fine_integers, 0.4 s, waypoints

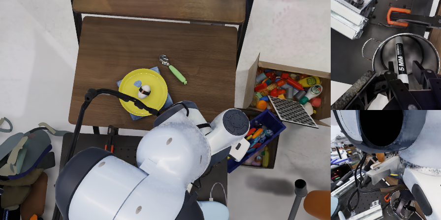R 304 -199 91, -11 9 -99, 97 24 -9, 34. Camera 209 -75 1169, 20 3 -98, 8 -100 -1
30419,-19938,9079,-18482,-23624,-24,3392

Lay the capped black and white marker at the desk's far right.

30432,-20392,8918,-18386,-23936,-61,0
